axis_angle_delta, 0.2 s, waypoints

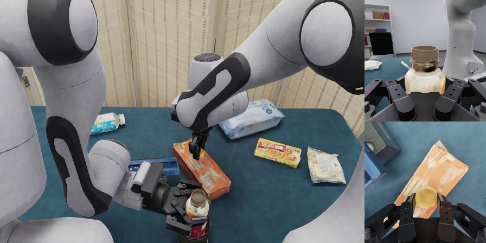R 467 -37 92, -2 0 -100, 91 -41 -2, 37. L 218 -43 136, -25 -96 -9, -97 25 0, 42. Camera -186 32 774, 76 -1 -65, 0 -100 3

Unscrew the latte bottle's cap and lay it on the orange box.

right position: 0.2 0.2 -1.3; rotation: -0.02 -0.92 -0.38 0.9; gripper: 0.0
left position: -0.5 0.4 -1.1; rotation: 0.38 0.43 0.82 0.4; gripper: 0.2
